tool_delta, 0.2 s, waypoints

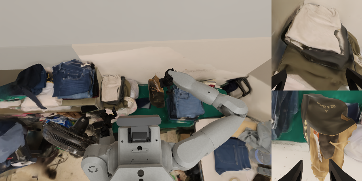R 207 1167 465, -8 100 -1, -98 -8 -19, 39. L -245 1250 295, -1 39 92, 95 -29 14, 89. Camera 1490, -2 94 34, 100 2 0

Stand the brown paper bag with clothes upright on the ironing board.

done
